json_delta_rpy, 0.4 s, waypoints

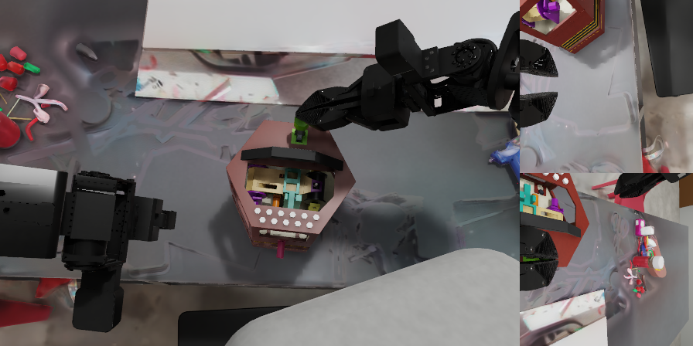R 452 -26 282, 14 77 -62, 99 -16 2, 0. L 310 214 224, 20 -5 -98, 17 99 -1, 18. Camera 151 56 914, 31 -2 -95, -5 -100 0

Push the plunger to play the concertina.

{"right": {"position": {"x": -5.9, "y": -6.6, "z": -25.2}, "rotation": {"roll": -1.2, "pitch": 1.6, "yaw": -0.6}}, "left": {"position": {"x": 0.0, "y": -0.1, "z": 0.1}, "grip": 0.19}}
